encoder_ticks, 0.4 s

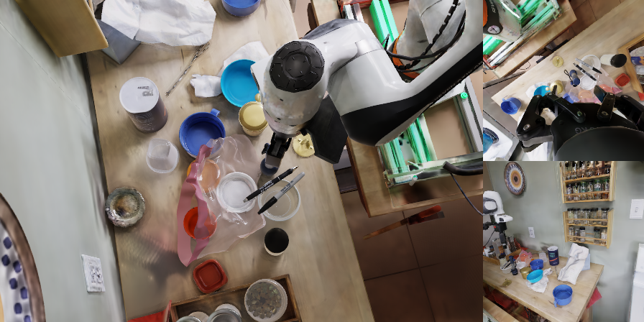R joints 0 -30 22 -150 12 119 46, 342 146 237, -4 -3 -100, 54 84 -5, 88. Camera 485 419 1195, -5 -24 -97, -98 21 0
2050,1707,2302,347,2179,3401,2575,88

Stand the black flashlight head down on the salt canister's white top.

2024,1739,2329,326,2200,3478,2678,88
